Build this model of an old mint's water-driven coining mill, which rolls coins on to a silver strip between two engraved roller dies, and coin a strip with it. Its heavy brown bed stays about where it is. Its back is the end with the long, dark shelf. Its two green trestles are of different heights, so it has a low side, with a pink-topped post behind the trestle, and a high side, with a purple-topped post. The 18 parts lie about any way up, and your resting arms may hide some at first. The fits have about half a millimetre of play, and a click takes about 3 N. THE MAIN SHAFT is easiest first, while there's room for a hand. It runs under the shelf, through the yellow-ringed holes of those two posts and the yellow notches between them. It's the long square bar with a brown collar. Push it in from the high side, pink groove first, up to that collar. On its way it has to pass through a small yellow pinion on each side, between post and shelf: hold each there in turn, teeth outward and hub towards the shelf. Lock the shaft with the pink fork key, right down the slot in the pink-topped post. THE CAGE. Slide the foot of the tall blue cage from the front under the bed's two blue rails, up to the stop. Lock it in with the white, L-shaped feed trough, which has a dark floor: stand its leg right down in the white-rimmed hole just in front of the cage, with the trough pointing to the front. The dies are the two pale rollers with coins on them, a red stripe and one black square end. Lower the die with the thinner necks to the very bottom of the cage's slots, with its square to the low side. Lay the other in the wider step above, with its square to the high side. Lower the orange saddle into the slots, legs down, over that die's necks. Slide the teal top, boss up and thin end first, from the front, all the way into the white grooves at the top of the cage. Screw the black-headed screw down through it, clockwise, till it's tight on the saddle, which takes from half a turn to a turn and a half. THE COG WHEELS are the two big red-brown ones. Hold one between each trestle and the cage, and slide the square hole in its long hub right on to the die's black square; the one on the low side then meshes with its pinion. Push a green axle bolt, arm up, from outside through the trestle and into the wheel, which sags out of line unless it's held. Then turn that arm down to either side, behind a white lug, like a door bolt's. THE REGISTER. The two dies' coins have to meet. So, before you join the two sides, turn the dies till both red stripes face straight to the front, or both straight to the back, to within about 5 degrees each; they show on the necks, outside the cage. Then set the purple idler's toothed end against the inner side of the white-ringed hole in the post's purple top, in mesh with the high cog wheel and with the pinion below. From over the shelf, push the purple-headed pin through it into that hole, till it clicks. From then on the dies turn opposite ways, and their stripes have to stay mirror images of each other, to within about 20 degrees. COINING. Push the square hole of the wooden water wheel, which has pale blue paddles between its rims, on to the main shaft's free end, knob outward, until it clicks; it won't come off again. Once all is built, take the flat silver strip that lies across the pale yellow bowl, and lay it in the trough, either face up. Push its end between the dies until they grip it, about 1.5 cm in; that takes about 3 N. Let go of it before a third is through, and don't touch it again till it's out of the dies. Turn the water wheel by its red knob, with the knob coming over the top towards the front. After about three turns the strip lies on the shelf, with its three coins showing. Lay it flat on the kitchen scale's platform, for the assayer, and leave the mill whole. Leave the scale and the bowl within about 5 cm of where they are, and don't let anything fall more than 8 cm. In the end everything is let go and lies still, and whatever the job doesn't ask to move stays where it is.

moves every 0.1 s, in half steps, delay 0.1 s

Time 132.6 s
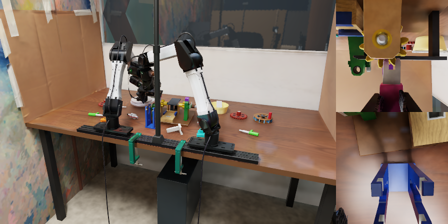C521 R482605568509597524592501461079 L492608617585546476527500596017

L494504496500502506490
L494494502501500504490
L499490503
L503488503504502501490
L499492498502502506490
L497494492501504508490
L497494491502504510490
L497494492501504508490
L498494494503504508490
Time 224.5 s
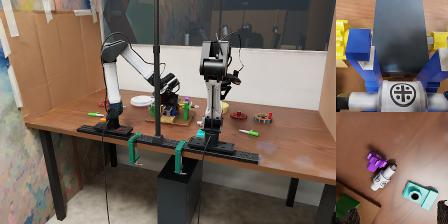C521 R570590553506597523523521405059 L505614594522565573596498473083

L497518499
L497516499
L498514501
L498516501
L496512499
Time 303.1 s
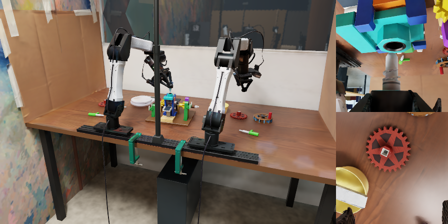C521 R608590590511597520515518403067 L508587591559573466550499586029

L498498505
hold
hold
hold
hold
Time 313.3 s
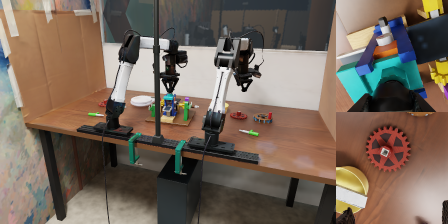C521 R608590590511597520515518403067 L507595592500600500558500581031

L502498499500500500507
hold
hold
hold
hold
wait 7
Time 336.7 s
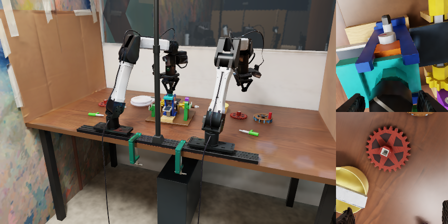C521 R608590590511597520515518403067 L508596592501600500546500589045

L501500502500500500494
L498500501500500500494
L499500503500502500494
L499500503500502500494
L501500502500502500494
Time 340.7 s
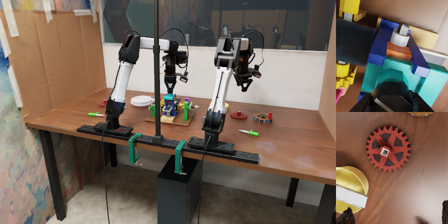C521 R608590590511597520515518403067 L507596592500600499498499400030

L500500500500508500500
L499502498500506500500
L502502499
L499502498
L500500500
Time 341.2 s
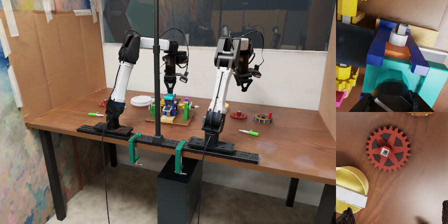C521 R608590590511597520515518403067 L507596592500600500493500400030

L500502500501528502500
L500500500503556501500
L500502500503550501500
L498502501501536502500
L498502501501522502500
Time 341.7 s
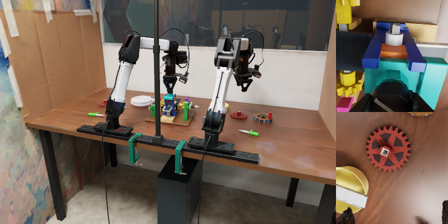C521 R608590590511597520515518403067 L507596592500600499477500403030

L498500501501514502500
L498500501501512502500
L498500501501510502500
L498500501501508502500
hold
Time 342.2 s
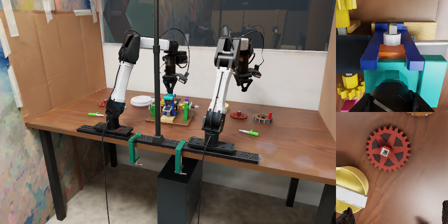C521 R608590590511597520515518403067 L507596592500600499471500404030

hold
hold
hold
L498500501503528501500
L499500503503556501500
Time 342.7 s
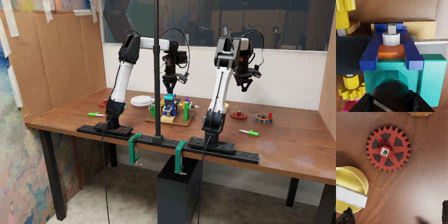C521 R608590590511597520515518403067 L507596592500600499468500405030

L498500501503550501500
L498500501503534501500
L497500503503518501507
L497500503503510501500
hold
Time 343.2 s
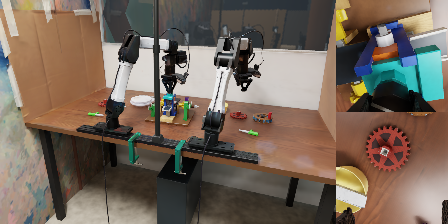C521 R608590590511597520515518403067 L507596592500600499448500414032

hold
hold
hold
hold
L498500501500496500517
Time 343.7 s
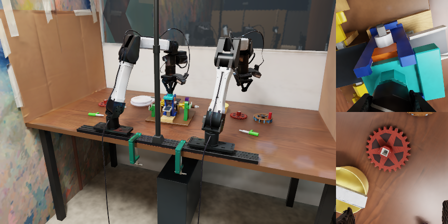C521 R608590590511597520515518403067 L507596592500600499446500416032

L498502501500496500517
L501502496497494499509
L503502490494492496500
L502502489492492496500
L502502489492492496500
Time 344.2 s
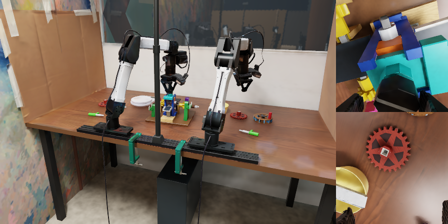C521 R608590590511597520515518403067 L507596594498600503444502417048

L502488487494494496500
L500478487496496495500
L499472492504498488500
L503468497510498481500
L499464496513498478500
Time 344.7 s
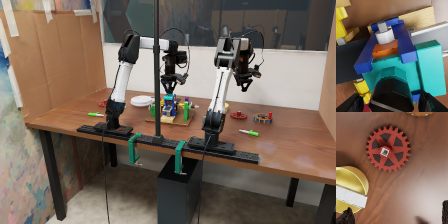C521 R608590590511597520515518403067 L507595593501600502446503416048

L498466494513498478500
L495474493511500483500
L495478493508500487500
L497486497503500490500
L499492496
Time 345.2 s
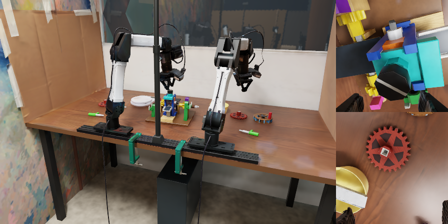C521 R608590590511597520515518403067 L506590593513599511447516416048

L501494497
L501494497
L502494499
L502494499
L502494499
L500496500
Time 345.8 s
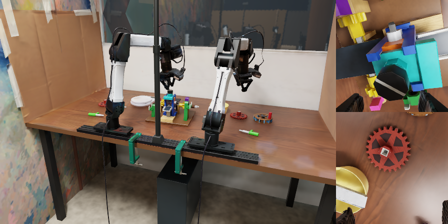C521 R608590590511597520515518403067 L507589592515598511448517417048

hold
hold
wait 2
L469506515500484500500
L439512533497468499500
L404516552496446495500
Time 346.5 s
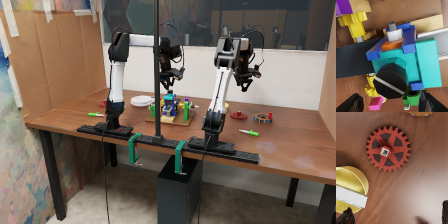C521 R608590590511597520515518403067 L504590593515598511450517415048

L388516562495434493500
L379520561494426494500
L379522561493424492500
L379524561493422492500
L381524560493422492500
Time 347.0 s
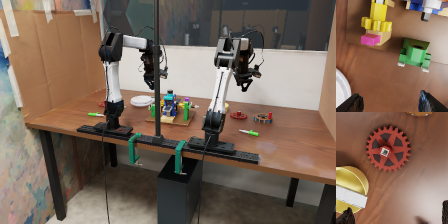C521 R608590590511597520515518403067 L480594606513598516494517402048

L381524560493422492500
L381524560494422489500
L381526560494424489500
L381532560492424490500
L381538560490428489500
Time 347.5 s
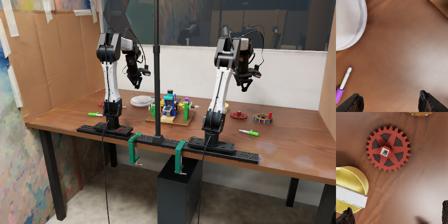C521 R608590590511597520515518403067 L453596620510597522546515413048

L381540564490428489500
L383530570495432487500
L384520578500432487500
L382520579500436489500
L380524580500438489500
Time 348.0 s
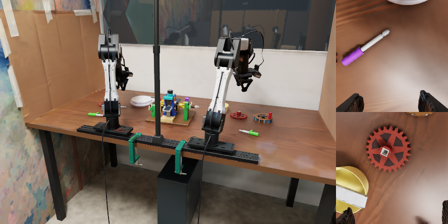C521 R608590590511597520515518403067 L427603631506597522582508443048

L379532578500442489500
L379536578500444489500
L391550575500450489500
L403562573502456489500
L436570557501470491500
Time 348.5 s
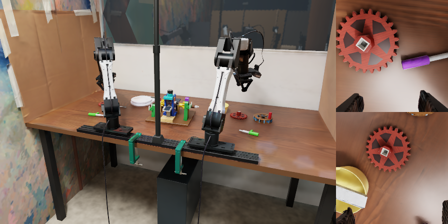C521 R608590590511597520515518403067 L403610646503597525597503476048

L462570543500482494500
L484546527499490496500
L490524519499494496500
L490510514
L490508514
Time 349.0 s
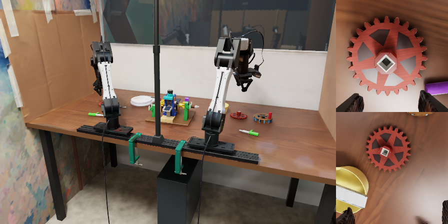C521 R608590590511597520515518403067 L398619651504597525599500485048

L491512512
L491512510
L492512507
L494508502
L496502501
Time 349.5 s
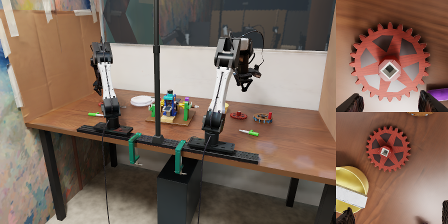C521 R608590590511597520515518403067 L397620652504597525599499486048

hold
hold
hold
hold
L505522502
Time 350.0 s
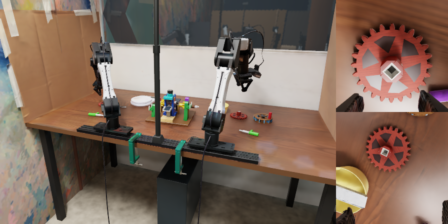C521 R608590590511597520515518403067 L396620653504597525599499487048

L509540507498502501500
L513550506
L516546498
L517542494
L516540496
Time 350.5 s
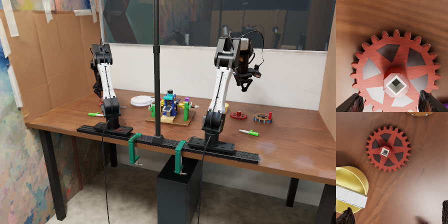C521 R608590590511597520515518403067 L396625655504596527599500488048

L516540496
L517542494496504499500
L517538494496504499500
L517536494
L516536496
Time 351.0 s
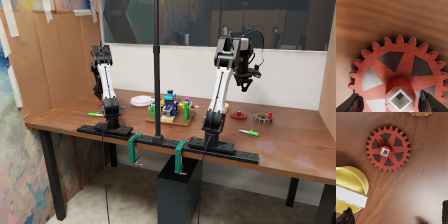C521 R608590590511597520515518403067 L395629656503596527599500488048

L516532496496502501500
L516526496
L517518494
L516518490
L515518488
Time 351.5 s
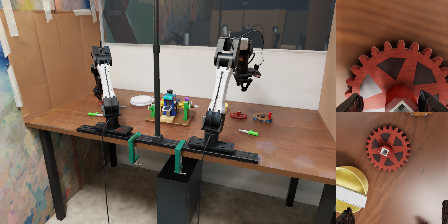C521 R608590590511597520515518403067 L395631657503596528599500488048

L516518490
L512514491
L505506496
L501504496
hold
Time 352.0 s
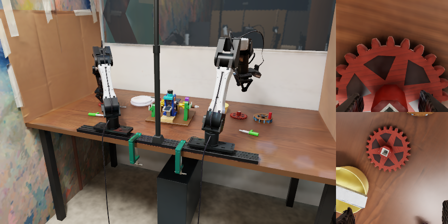C521 R608590590511597520515518403067 L397633656504597526599500487048

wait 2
L499496503
L499496503
L499496503
hold
L499496503
L501496502
L499496503502500499473
L499496503502500499473
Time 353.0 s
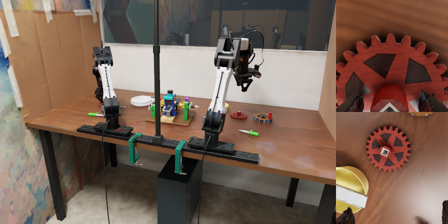C521 R608590590511597520515518403067 L397634656503597525599500487041

L501496502502500499488
hold
hold
hold
L501498502502500499476
L501498502502500499476
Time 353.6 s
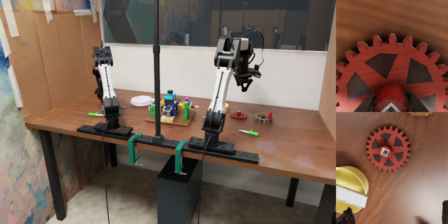C521 R608590590511597520515518403067 L397634656503597525599500487024

L502498499499500498477
hold
hold
hold
hold
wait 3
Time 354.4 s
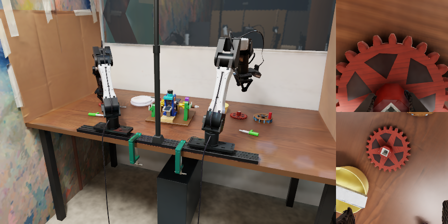C521 R608590590511597520515518403067 L397634656504597525599499487024

L499498503
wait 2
L499498503
L499498503
L499498503
L499498503
L499498503
L499466503
L500436500
L522412490505496496490
L543396482512490491490
L574388465516484486490
L603400444513480478490
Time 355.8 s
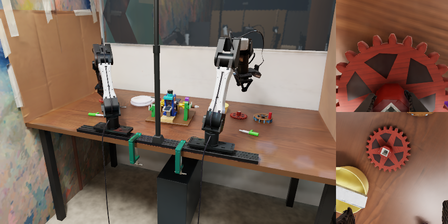C521 R608590590511597520515518403067 L401623653506597525599496490024

R481494490497482492500 L622424426508476469490
R463488479492462484500 L625440421505474466490
R440480462486434473500 L624444419504474464490
R431466455483414464500 L623440422503476463490
R432464446481404458500 L621436424503480463490
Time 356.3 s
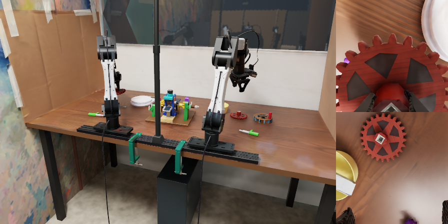C521 R601589586513598518534512407067 L424606639519593532598480502024

R435468443477400455500 L621434422501482461490
R437474442474398456491 L619436419495486462490
R440476445471396455491 L617436417493488462490
R442478445469396456489 L616436420492490460490
R441478443469396456494 L615436418488492462490
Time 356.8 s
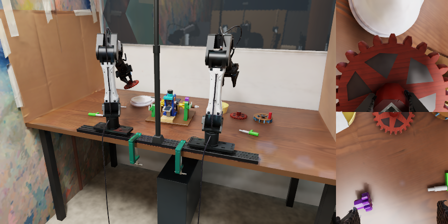C521 R585582576526595519583488446057 L449590625536586536591459507024

R443478442469398456491 L614438416484496461490
R445478443468398454494 L614438416482500462490
R447480447468398454491 L616438420478504463490
R449482448468398454494 L616434422476506464490
R450482450470400453491 L619436423474508465490
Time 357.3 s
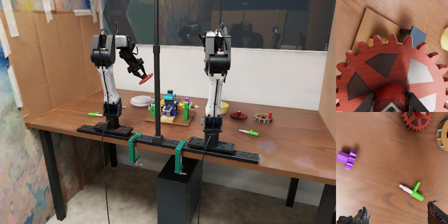C521 R570576566535590526591461512043 L473578609556579526580440510024

R453482451472400453494 L620438420468510465490
R454482455474400452493 L621450416461512469490
R454484455475402449495 L623460415456514473490
R455486457477402449500 L625482417448516480490
R458488460479402448500 L626498418441516485490
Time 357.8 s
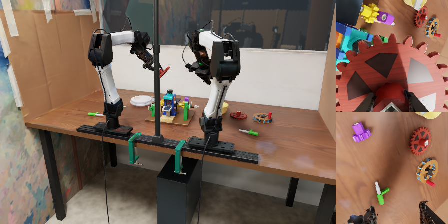C521 R557572557537584539550446568031 L499568592571570502569429514024

R459488464482404445500 L625514421438514493490
R460490466484404444500 L624522419436512500490
R461494469486406443500 L620536420437512508490
R465496472490408442500 L616546422436510512490
R470504483493422445500 L606556428440508517490
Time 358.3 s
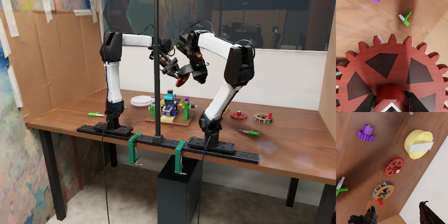C521 R545568549529577556482447583031 L525573575570564467572438531024

R478510491494434449500 L598562430442506523490
R495526510495462457500 L580552444452502521490
R505538526496482465500 L565544455462502518490
R510530522497494475500 L535520474476500509490
R512518510498496482500 L519504489486498503490
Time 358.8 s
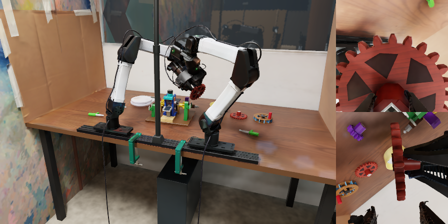C521 R540571549526572564445456571031 L542586563558560445581461544024

R511510507498498488500 L509496495493498498490
R510508505498500490500 L506496498
R508508504499502492500 L506498498
R508508504499502492500 L503498497
R505506502498502494500
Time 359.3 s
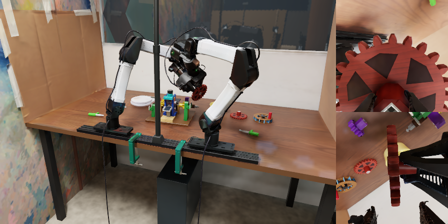C521 R541572550528572564442460571031 L544586562559558444581463546024

R503504503
R503504501
L499504498
L499504498
L499506498
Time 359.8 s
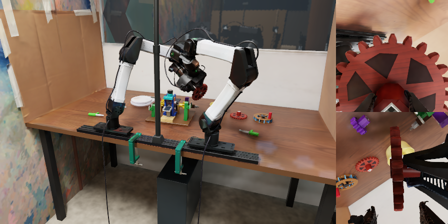C521 R542573550531571563442462572031 L544585562559557443580462546024

L499506498
R503506509499500498500 L497506499
R507512519499500496500 L497506499
R507512512 L497506499
R501508504496498495500 L497506499
R503510503 L497506499
R506514506 L497506499
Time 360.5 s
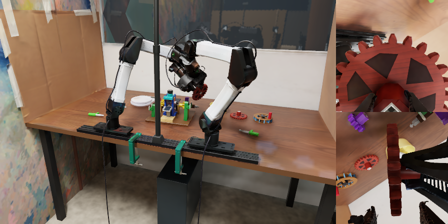C521 R543575553532571563442462572031 L544585562559557443580462546024

R510520509 L498504501
R507518508
R505518507
R499512503496496501500
R497512503496494501500
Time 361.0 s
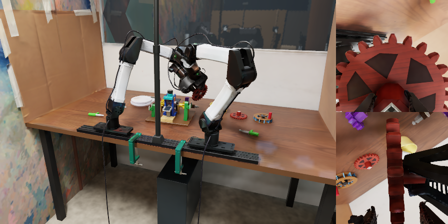C521 R545578555535569563443463573031 L544586562559557443580463546024

R496512506497496503500
R498516507495496504500
R498516507495494504500
R494512502495494504500
R493510498495494504500
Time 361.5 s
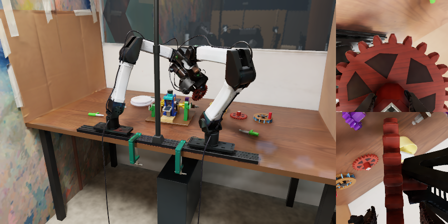C521 R546579558534569563442462573031 L544586562559557443580463546024

R492506496497496503500
R492504496
R492504496
R492504496
R495502498
R497502497
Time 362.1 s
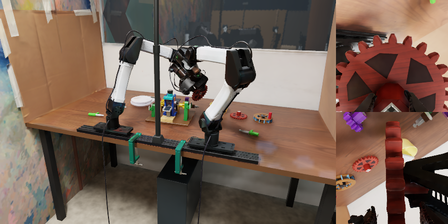C521 R546580558534570563442463572031 L544586562559557443581463546024

hold
hold
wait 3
R499504498498500501500
R497508499497498503500
R497508499
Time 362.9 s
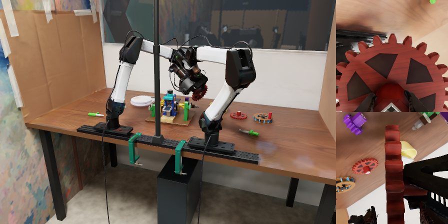C521 R545580557532571563442463572031 L544586562559557443581463546024

R497504499
hold
hold
hold
R501500502500500500477
